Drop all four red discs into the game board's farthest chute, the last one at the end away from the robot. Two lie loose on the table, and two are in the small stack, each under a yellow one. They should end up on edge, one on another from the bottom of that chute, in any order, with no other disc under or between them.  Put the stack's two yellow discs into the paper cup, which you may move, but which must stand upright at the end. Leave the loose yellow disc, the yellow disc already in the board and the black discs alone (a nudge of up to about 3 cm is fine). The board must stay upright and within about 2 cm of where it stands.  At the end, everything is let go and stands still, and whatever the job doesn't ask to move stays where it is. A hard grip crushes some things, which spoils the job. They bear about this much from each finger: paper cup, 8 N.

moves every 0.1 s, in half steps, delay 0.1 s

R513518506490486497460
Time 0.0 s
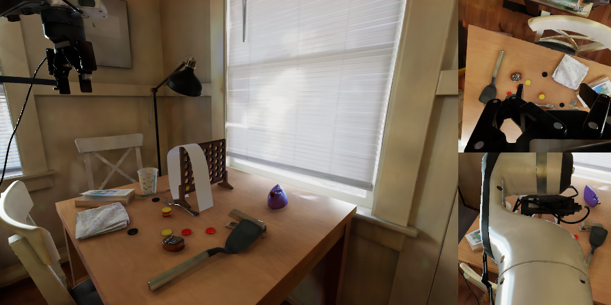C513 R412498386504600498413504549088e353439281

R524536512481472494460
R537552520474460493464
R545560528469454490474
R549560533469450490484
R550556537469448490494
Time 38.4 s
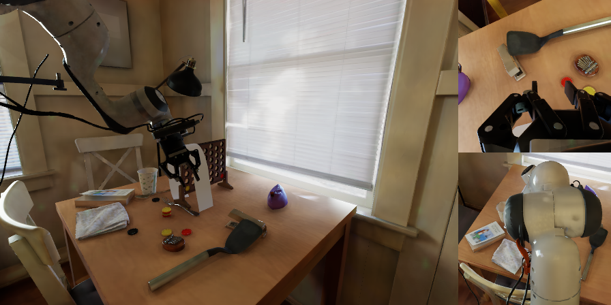C513 R468569426547581465418526450049e397450356

R482564503466472500500
R488550507474478499500
R481562505470478500500
R475570503466474500500
R483560506472478500500
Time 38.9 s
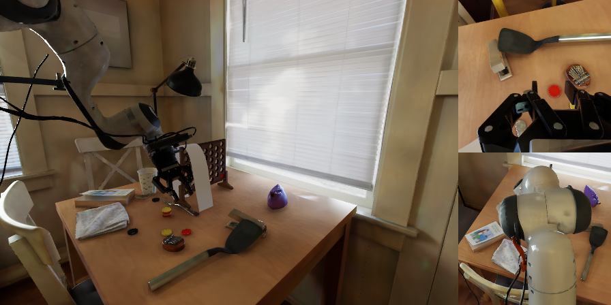C513 R464578422553572456425516435049e396455362

R483568506473480502500
R489566506475482501500
R492564507477482502500
R496556512482486503500
R502552516488490502500
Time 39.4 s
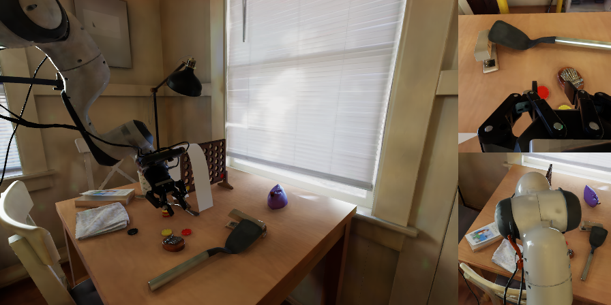C513 R460589417559564451433505426049e395460368

R507544519493492503500
R512540521494494502500
R514536525
R514536527
R516536526
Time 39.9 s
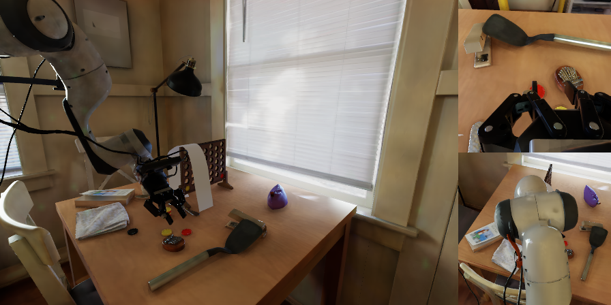C513 R460594414561561449435501424049e395464371

R517538528
R517540528
R514536531
R513532534
R511528536503496503500
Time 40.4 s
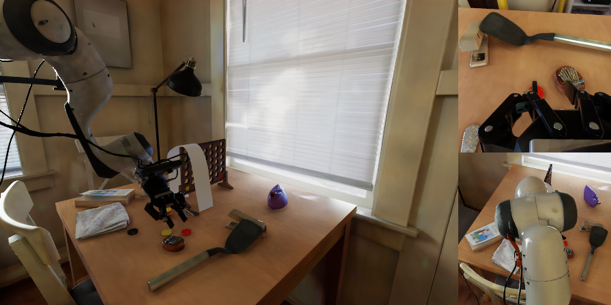C513 R461596413561560448435500424049e396465372

R511526536505498502500
R512522532
R509516524
R506508515
R501502508
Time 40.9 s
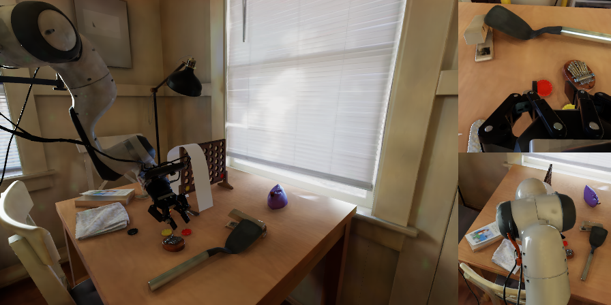C513 R462600417561561450436501423049e397468374

R497496503
R496494500
R495494498
R496494495
R498494494
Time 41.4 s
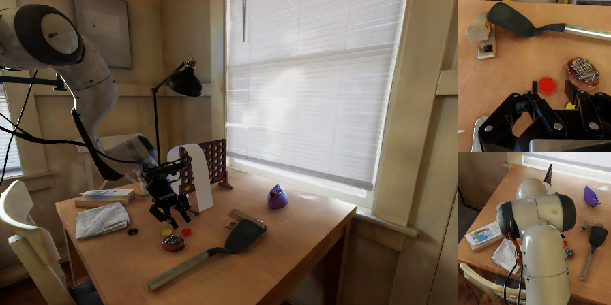C513 R462600418561562451436501423049e398469374

R497494493
R497494493
R497494493
R498494494
R505502490
R512506487
R516510486
R519514489
R519516493
R513516500
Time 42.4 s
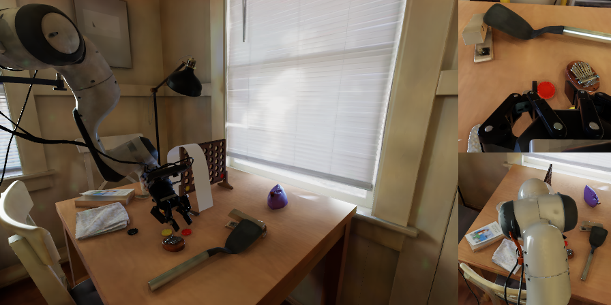C513 R464601416560561449435500424049e398469374

R511520502
R510526503
R510528503
R510528503
R510524505
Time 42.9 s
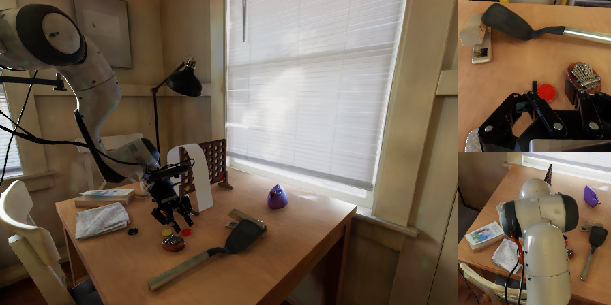C513 R465602415560562449435500424049e399470374

R508520505
R509518507
R509518507
R509518507
R508514505
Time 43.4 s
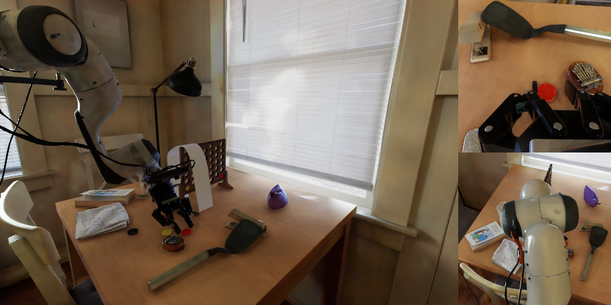C513 R465603415560562450436500423049e400470374

R506510504
R505506507
R501500508
R500498506
R500498504
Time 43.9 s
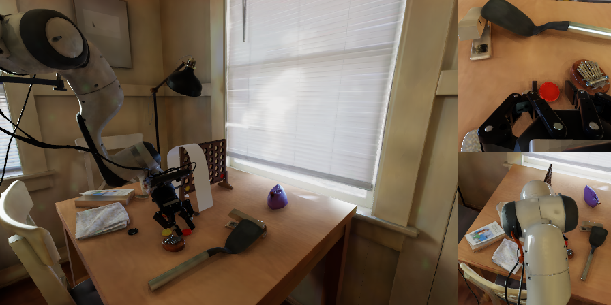C513 R466605415560562450436500423049e400471374

hold
hold
hold
hold
hold
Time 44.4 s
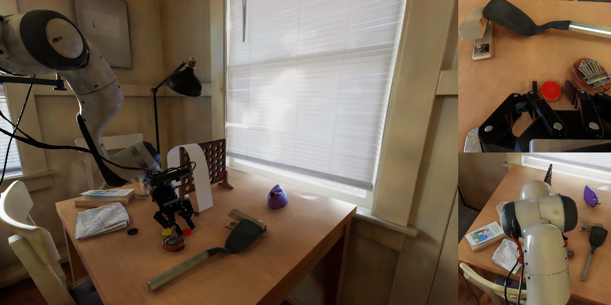C513 R466605416561562451436501423049e400472375

hold
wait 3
R497498499498500501460
R497498499498500501460
R497498499498500501460
R497498499498500501465
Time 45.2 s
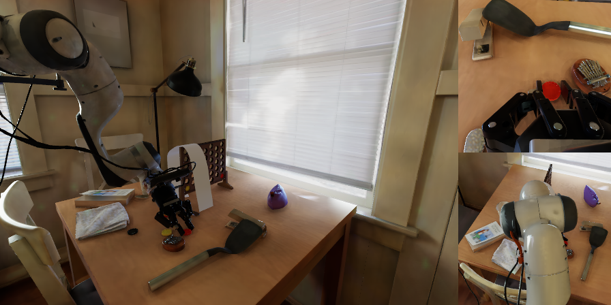C513 R466605415561562450436501423033e399472375

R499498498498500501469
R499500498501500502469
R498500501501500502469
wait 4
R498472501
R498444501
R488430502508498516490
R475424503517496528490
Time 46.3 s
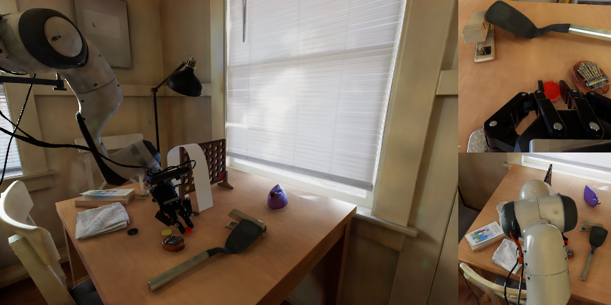C513 R467602416561562451437501423031e399470374

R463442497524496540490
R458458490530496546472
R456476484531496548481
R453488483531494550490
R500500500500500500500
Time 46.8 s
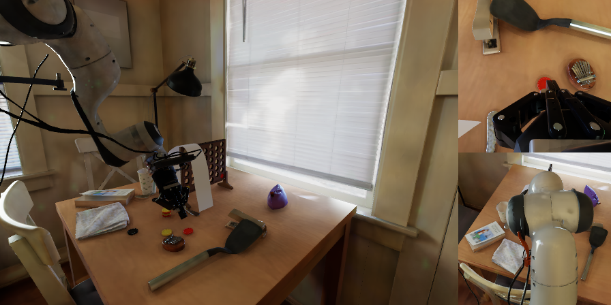C513 R462594420547580462439498421002e402459364

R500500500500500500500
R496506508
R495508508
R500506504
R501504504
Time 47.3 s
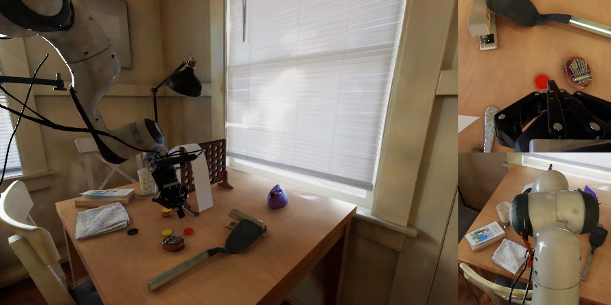C513 R462593419544582464440497420000e403457362

R501504504
R504508505496504489540
R506512504490504480540
R510518505483504470540
R511520507479504467535
R511516507484502474526
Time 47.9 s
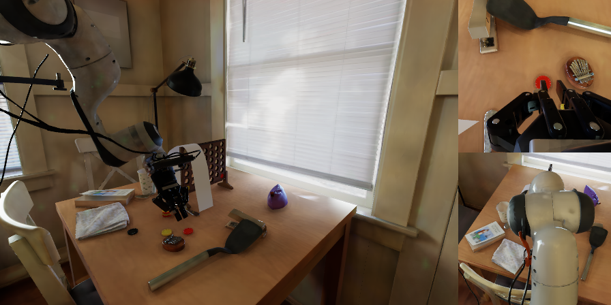C513 R462595419549577459438499422027e402460365

R514516508488502479517
R518512504489502483507
R522508501489502483500
R520508501489502483500
R516510503489502483500
